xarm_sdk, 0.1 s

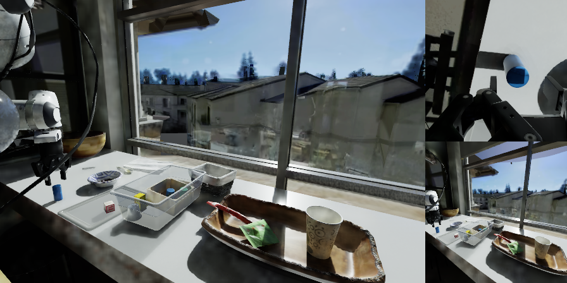R 347 455 84, 0 -1 -100, 97 26 0, 58. Camera -13 -469 435, 84 49 -22, 50 -86 2
arm.set_servo_cartesian([347.3, 455.4, 83.6, -179.8, 0.4, 104.8])
arm.set_gripper_position(560)

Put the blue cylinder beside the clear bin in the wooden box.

arm.set_servo_cartesian([347.8, 459.2, 58.4, -180.0, 0.2, 104.9])
arm.set_gripper_position(558)
